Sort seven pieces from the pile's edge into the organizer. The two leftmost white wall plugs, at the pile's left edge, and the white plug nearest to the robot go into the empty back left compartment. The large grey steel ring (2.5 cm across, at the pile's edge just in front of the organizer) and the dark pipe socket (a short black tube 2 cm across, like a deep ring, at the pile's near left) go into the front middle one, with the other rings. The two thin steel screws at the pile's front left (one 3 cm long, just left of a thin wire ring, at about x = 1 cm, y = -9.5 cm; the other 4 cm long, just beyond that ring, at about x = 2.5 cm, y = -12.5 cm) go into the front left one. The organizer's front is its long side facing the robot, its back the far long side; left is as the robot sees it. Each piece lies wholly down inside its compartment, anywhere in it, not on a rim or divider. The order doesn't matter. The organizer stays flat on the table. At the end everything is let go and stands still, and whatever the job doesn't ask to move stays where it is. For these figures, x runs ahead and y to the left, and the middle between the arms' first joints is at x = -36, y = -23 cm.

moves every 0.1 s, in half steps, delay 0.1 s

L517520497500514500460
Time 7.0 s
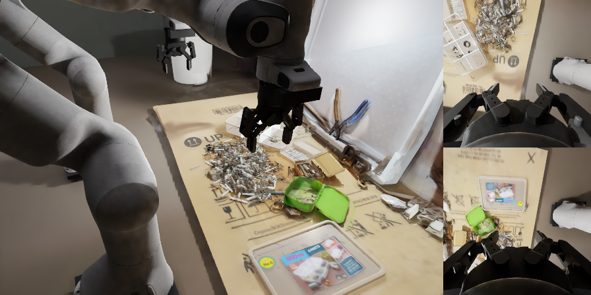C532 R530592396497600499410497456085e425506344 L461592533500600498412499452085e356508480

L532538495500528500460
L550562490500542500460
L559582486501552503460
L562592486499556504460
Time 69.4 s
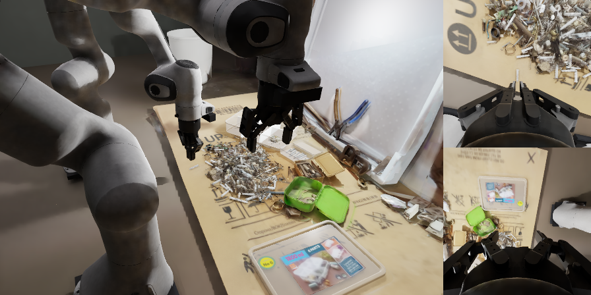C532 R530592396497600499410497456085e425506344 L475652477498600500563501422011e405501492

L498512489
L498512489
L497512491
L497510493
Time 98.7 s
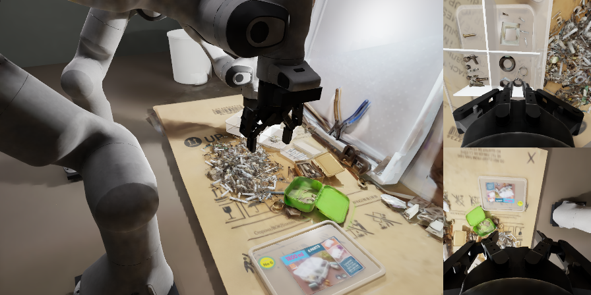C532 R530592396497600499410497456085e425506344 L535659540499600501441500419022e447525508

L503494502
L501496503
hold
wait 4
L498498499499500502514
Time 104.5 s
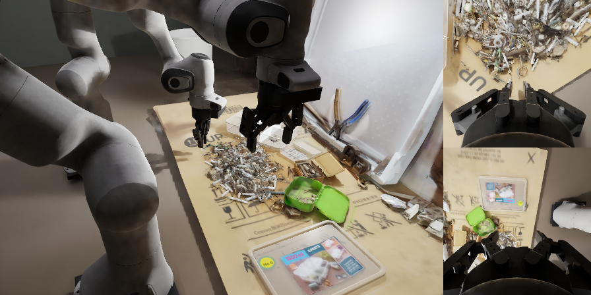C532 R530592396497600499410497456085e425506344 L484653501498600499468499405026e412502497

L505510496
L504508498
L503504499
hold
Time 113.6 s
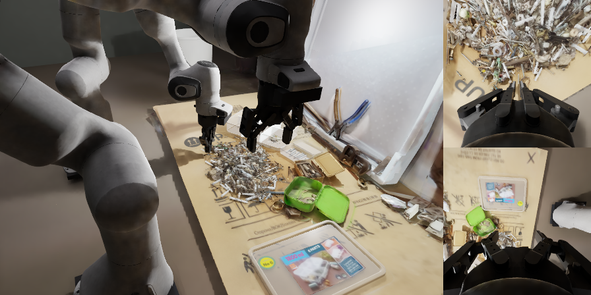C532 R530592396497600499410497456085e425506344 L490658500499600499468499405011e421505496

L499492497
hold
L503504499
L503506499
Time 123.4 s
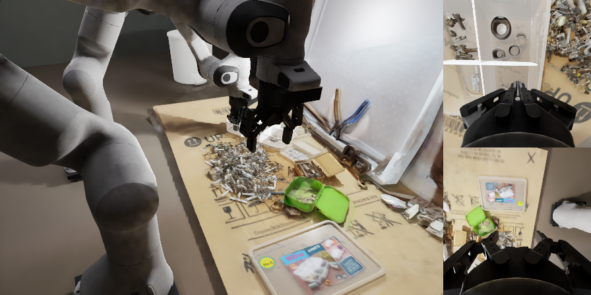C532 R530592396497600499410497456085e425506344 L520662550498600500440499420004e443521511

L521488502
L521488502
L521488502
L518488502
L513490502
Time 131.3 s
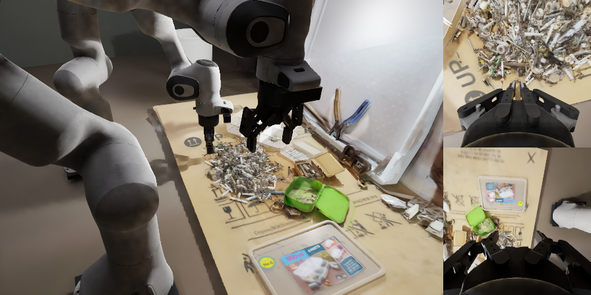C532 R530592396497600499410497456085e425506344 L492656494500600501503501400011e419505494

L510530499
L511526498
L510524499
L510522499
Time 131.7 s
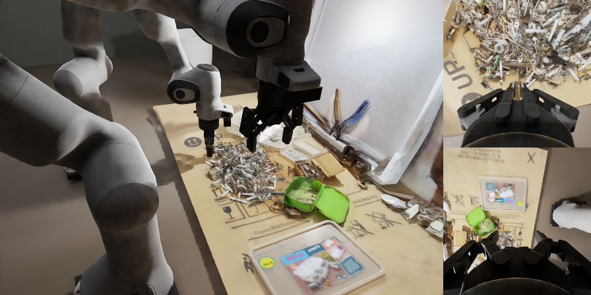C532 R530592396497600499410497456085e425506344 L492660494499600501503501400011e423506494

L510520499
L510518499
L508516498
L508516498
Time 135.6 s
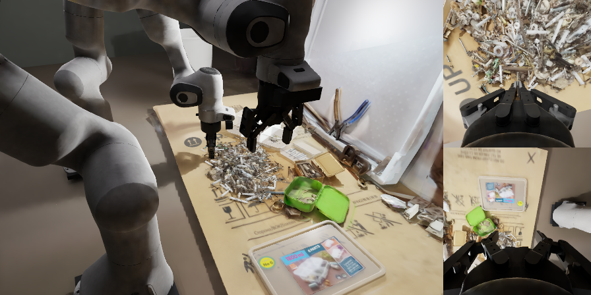C532 R530592396497600499410497456085e425506344 L494661495500600500501500400003e425507494

L499362552500524500497
L496378572502528501497
L493404584502528501497
L494434589502528504497
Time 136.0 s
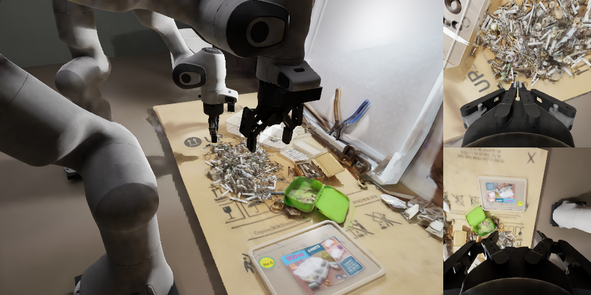C532 R530592396497600499410497456085e425506344 L496646502501600500491500400003e413503497

L500454591502530504497
L505466590502530504497
L502472562502522504497
L514476559502522504497
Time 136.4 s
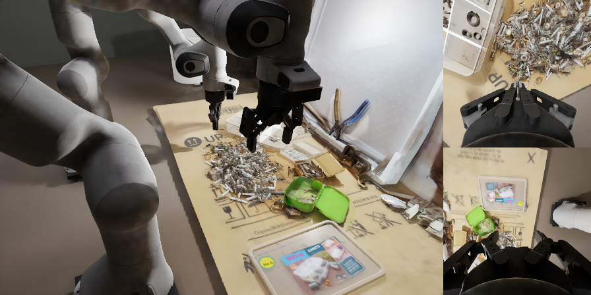C532 R530592396497600499410497456085e425506344 L498641516501600500478500402003e410502500

L524480561501524506497
L534480573501526506497
L527484556501520506497
L535484556499520504497
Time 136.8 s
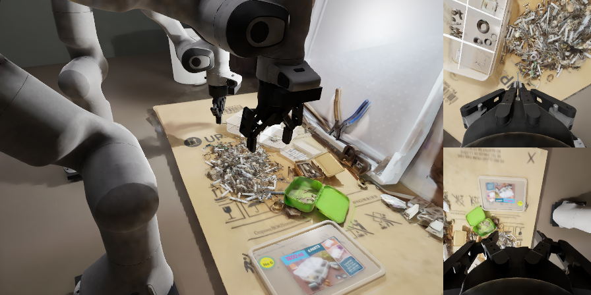C532 R530592396497600499410497456085e425506344 L501640526502600501467502406003e413503502

L540482555498522506497
L550480562498524506497
L538480547498518506497
L545480549498518503497
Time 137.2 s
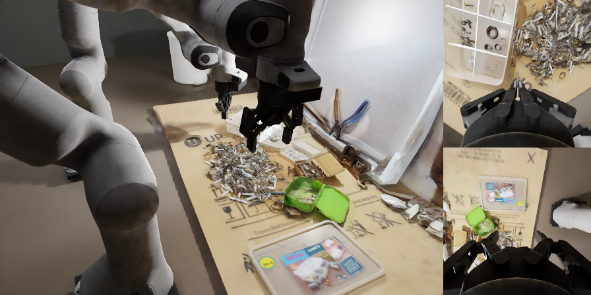C532 R530592396497600499410497456085e425506344 L507639536501600502457502410003e418505504

L548480551497520505497
L555478558497524505497
L561484564497526505497
L566492567498526503497
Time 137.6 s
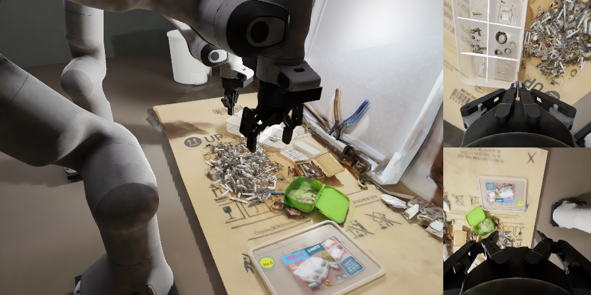C532 R530592396497600499410497456085e425506344 L514639544501600502448502415003e425508506

L553496550498520503497
L540518531498514503497
L527538513497510505497
L517550499497506505497
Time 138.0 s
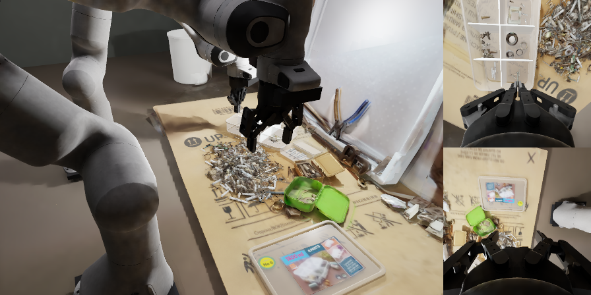C532 R530592396497600499410497456085e425506344 L521642553501600502440502420003e432513509

L514552493
L514530493
L514522493
L515514496
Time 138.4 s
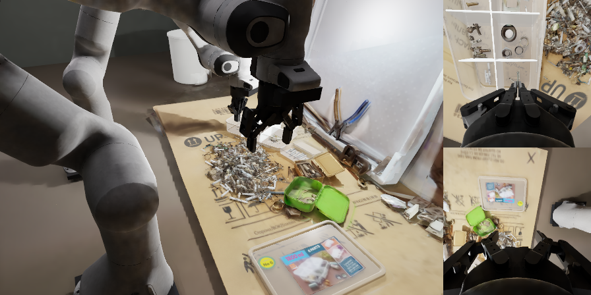C532 R530592396497600499410497456085e425506344 L521653553498600501439499421003e439518511

L515504496
L514502497
L515500496
L515498496
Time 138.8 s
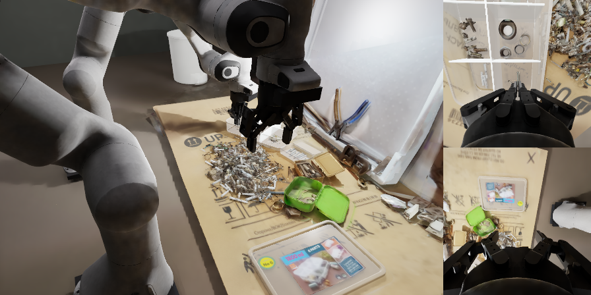C532 R530592396497600499410497456085e425506344 L521658553498600501439499421003e441520512

L515494496
L515494496
L515494496
L515494496
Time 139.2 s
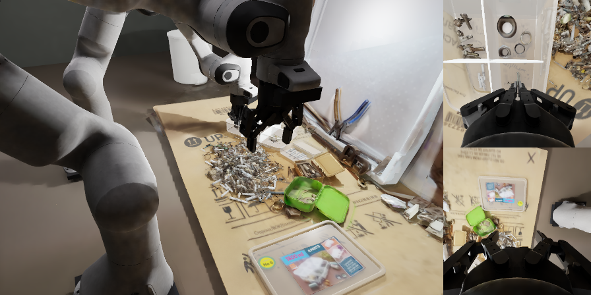C532 R530592396497600499410497456085e425506344 L521661553498600501439499421003e443522512

L515494496
L515494496
L515494496
L515492496
L515492496
L515494496
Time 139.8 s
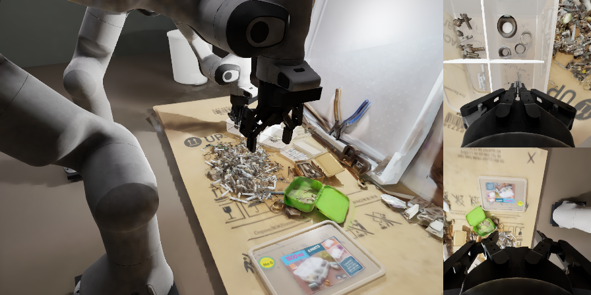C532 R530592396497600499410497456085e425506344 L522661554498600501439500421003e443522512

L511494495
L505494496
L502492497
L499492497
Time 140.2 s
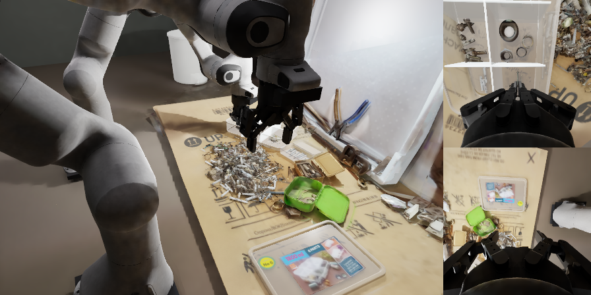C532 R530592396497600499410497456085e425506344 L523661553499600501439500421003e444522512

L498494499
L496494499
L496494499
L496494499
L496494499
L496494499
L496494499
L496494499
L496494499500500500514
L496494499500500500507
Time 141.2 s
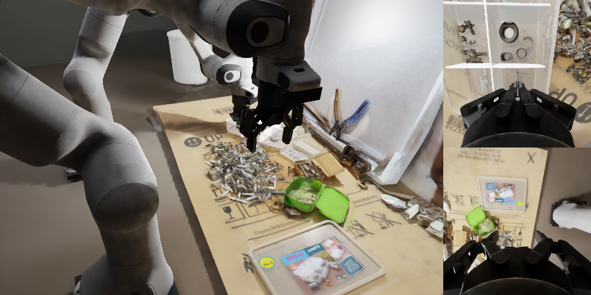C532 R530592396497600499410497456085e425506344 L523661553499600501438500421004e444522512

L496494499500500500506
L494496498
L493498500
L491500499
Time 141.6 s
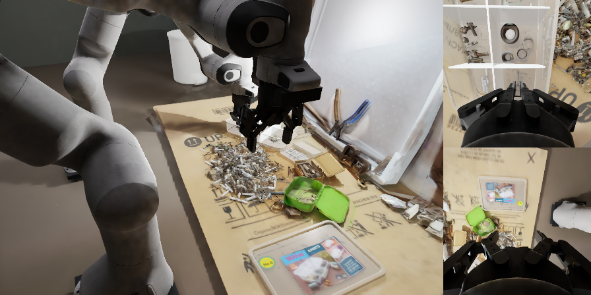C532 R530592396497600499410497456085e425506344 L524660553500600501439500421010e443522512

L494500498
L497500498
hold
hold
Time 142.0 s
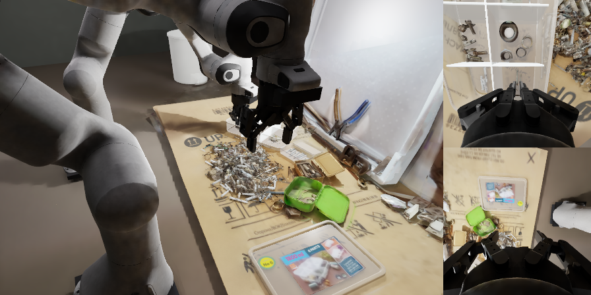C532 R530592396497600499410497456085e425506344 L523660553499600500439500421010e443521512

hold
L501474498
L500448500
L500404500
L501370503
L500350507
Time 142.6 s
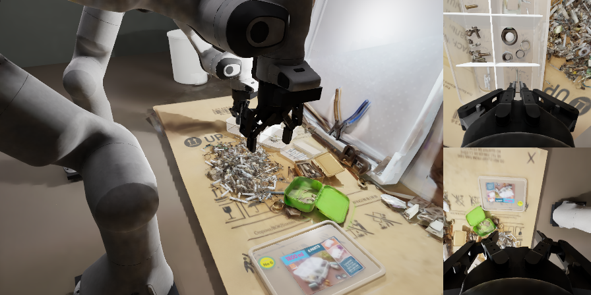C532 R530592396497600499410497456085e425506344 L523653552499600499438499421010e439518511

L501342513
L503364517
L506390521
L507438519505498503500
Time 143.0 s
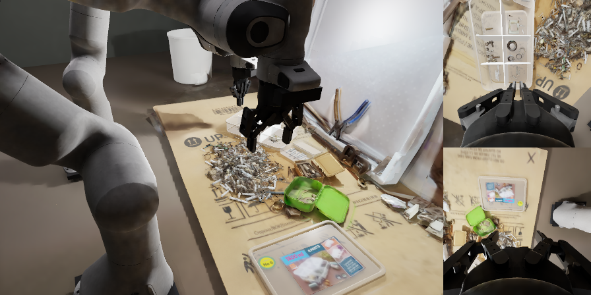C532 R530592396497600499410497456085e425506344 L523627553501600498437499422010e428510509

L506476516507496504500
L507500514507496504500
L507510514507496504500
L508510513507496504500
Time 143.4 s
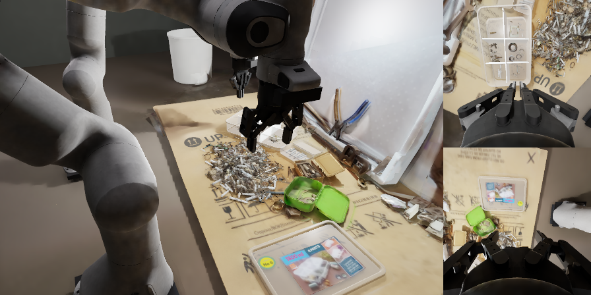C532 R530592396497600499410497456085e425506344 L523623553501600498437499422010e425508508

L508510513507496504500
L509508511505496503500
L511506509
L510504507
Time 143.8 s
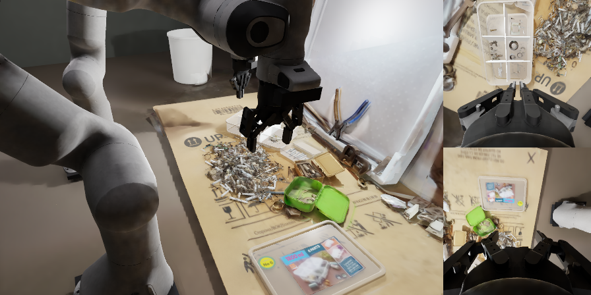C532 R530592396497600499410497456085e425506344 L523624554499600500438500422010e426509508

L507500504
hold
hold
hold
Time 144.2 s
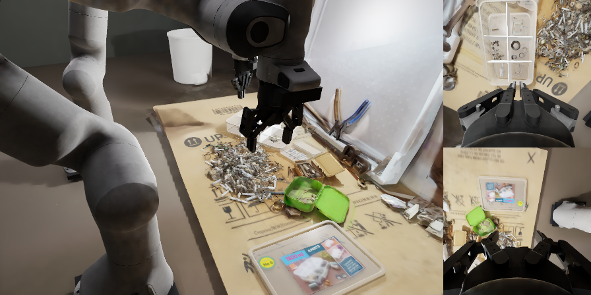C532 R530592396497600499410497456085e425506344 L525625555499600501438500421010e427510509

hold
hold
hold
L498500499500500500540
L498498499500500500540
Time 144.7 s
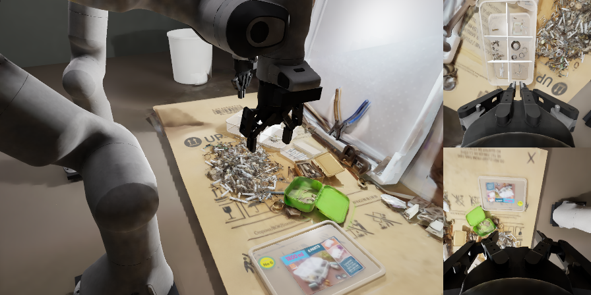C532 R530592396497600499410497456085e425506344 L525624555499600501438500421011e427510509

L498498499500500500540
L498498499500500500540
L498498499500500500540
L498498499500500500540
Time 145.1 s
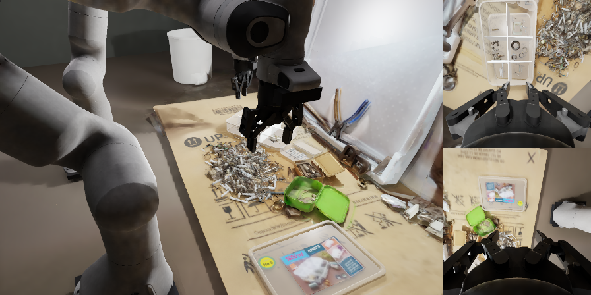C532 R530592396497600499410497456085e425506344 L525624555499600501438500421042e427510509

L498498499500500500539
L498498499500500500530
L498498499500500500522
L498498499498500499513
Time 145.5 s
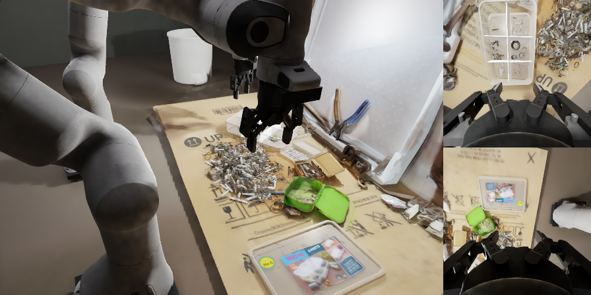C532 R530592396497600499410497456085e425506344 L524624555499600501438500421076e427510509

L498498499499500497505
hold
hold
hold
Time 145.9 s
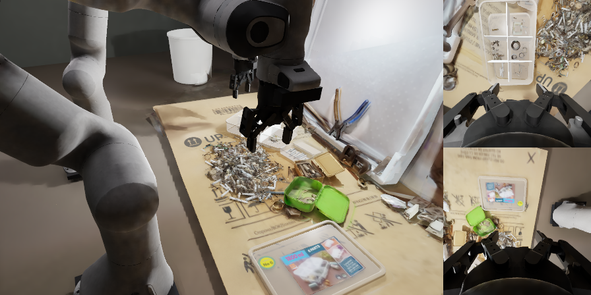C532 R530592396497600499410497456085e425506344 L524624555499600501438500421085e427510509

hold
L498502499
L498504499
hold
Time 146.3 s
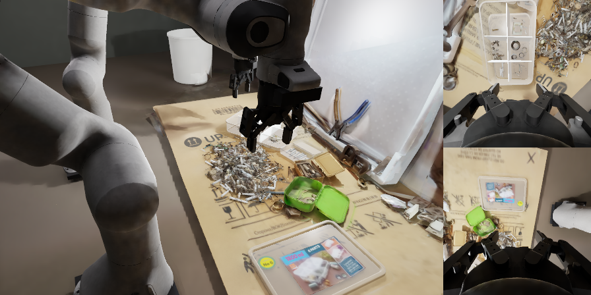C532 R530592396497600499410497456085e425506344 L524624555499600501438500421085e427509508

hold
hold
hold
hold
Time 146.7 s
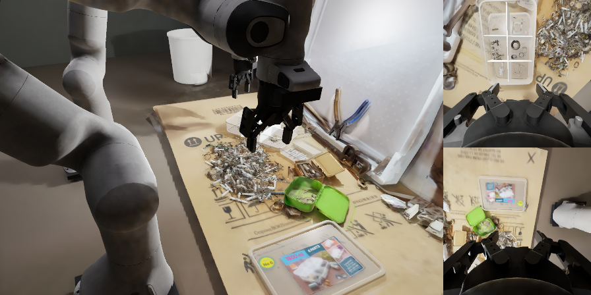C532 R530592396497600499410497456085e425506344 L524624555499600501439500421085e427509509

hold
hold
hold
hold
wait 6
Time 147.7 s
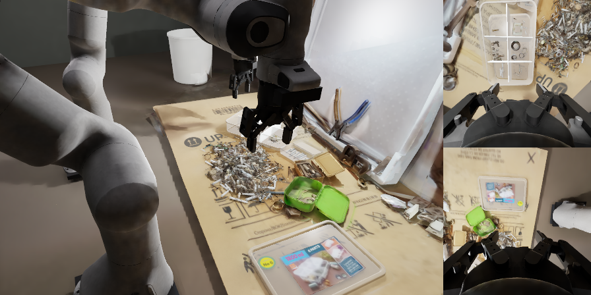C532 R530592396497600499410497456085e425506344 L524624555500600501439500421085e427509509

hold
hold
hold
hold
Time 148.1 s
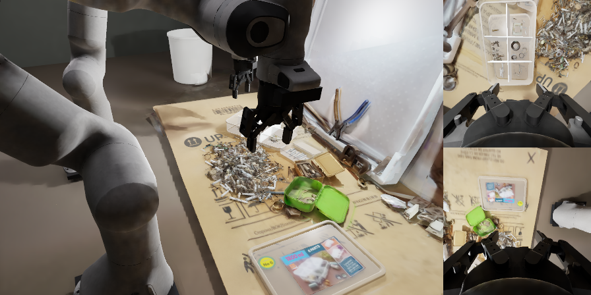C532 R530592396497600499410497456085e425506344 L524624555500600501438500421085e427509509

hold
hold
hold
hold
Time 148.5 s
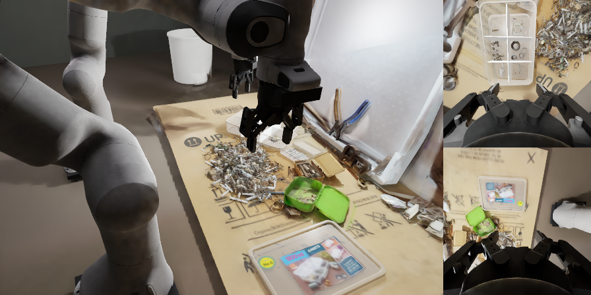C532 R530592396497600499410497456085e425506344 L524624555500600501438500421085e427509509

done
